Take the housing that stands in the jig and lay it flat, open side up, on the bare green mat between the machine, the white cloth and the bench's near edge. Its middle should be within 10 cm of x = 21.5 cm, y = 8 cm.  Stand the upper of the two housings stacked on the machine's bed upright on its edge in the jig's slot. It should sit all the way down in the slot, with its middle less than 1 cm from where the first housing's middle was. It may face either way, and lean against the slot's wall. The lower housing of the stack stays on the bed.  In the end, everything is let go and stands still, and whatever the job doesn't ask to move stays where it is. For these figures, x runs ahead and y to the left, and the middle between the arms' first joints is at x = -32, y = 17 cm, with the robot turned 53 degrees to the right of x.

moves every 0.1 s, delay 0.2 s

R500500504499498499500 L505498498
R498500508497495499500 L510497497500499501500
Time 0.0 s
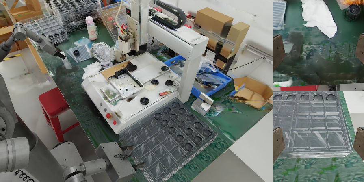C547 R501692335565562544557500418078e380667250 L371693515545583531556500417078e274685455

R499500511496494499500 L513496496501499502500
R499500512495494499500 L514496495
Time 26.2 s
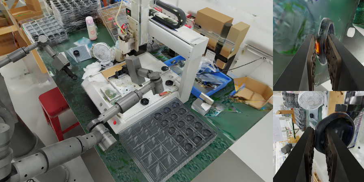C547 R479683471447544572527590465011e460658348 L379738508561570463560429463010e279687463

R499501501 L500502500
R499501502500501501500 L500502500
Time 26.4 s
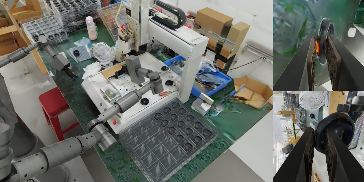C547 R479683471447544573527590465011e460658348 L379738508561570463560429463010e279687463

R499501502 L500502500
hold
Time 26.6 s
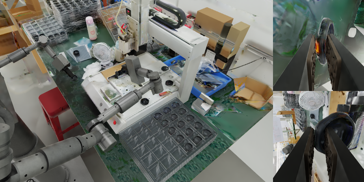C547 R479683471447544573526590465011e460658348 L379739508561570463560429463010e279687463

hold
hold
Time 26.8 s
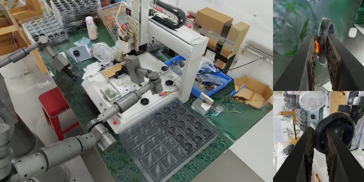C547 R479683472447543573526590465011e459658348 L379739508561570463560429463010e279687463

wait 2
R499501501 L500501500
R498501501
R498501501
R498501501 L500501500
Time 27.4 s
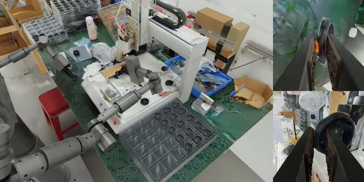C547 R478683472447543573526590465011e459658348 L379739508561570463560429463010e279687463

R499501502501500499500
R499501502 L500501500
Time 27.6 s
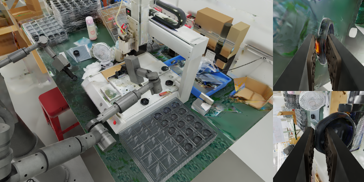C547 R478683472447543573526590465011e459658348 L379739508561570463560429463010e279687463

R498501501
R498500501501499500500 L500501500
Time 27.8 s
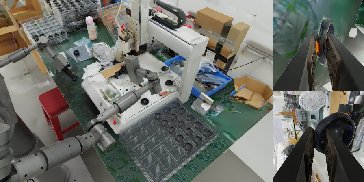C547 R478684472448543573526590466011e458658348 L379740508561570463560429463010e279687463

R498500501
R498501501 L500501500
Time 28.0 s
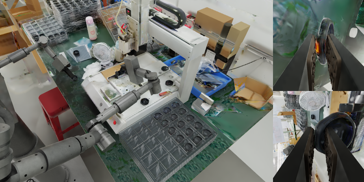C547 R477684473447543573526590467011e458658348 L379740508561570463560429463010e279687463

R499501501 L500502500
R499501502501500499500
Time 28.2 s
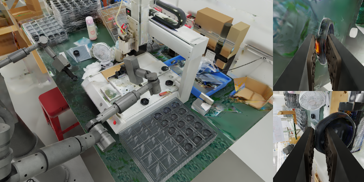C547 R477684473447543573526590466011e458658348 L379740508561570463560429463010e279687463

R498501502
R498501501
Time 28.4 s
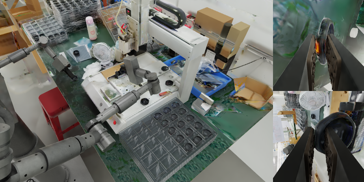C547 R477684473447542574527590467011e458659348 L379740508561570463560429463010e279687463

R499501501 L500501500
R498500501501499500500 L500502500
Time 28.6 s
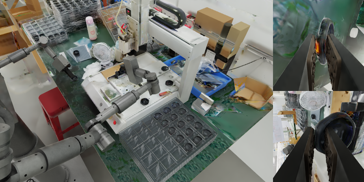C547 R476685473447542574527591467011e458659348 L379740508561570463560429463010e279687463

R498500501
R498501502501500499500
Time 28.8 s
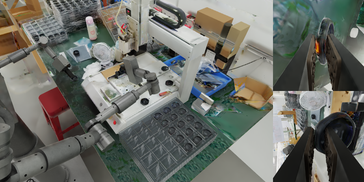C547 R476685474447542574527591468011e458659348 L379740508561570463560429463010e279687463

R499501502
R498501501 L500501500
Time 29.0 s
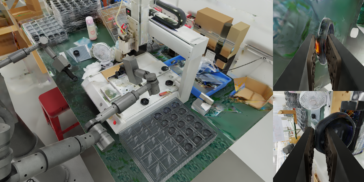C547 R475685474447542574528591469011e457659349 L379740508561570463560429463010e279687463

R498501501 L500502500
hold
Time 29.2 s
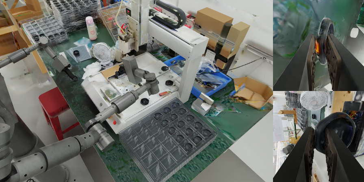C547 R475685474447542574528591469011e457659349 L379741508561570463560429463010e279687463

R500501501
R499502501 L500501500
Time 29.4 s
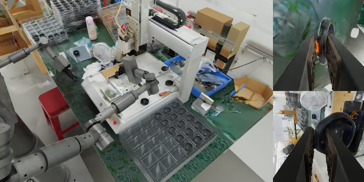C547 R475685474447541574528591469011e457659349 L379741508561570463560429463010e279687463

R499501501 L500502500
R499501501
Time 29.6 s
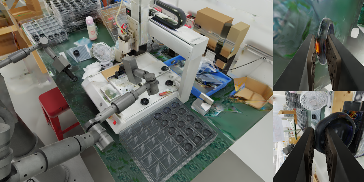C547 R475686475447542574528591469011e457659349 L379741508561570463560429463010e279687463

R499502501 L500501500
R499502501 L500502500
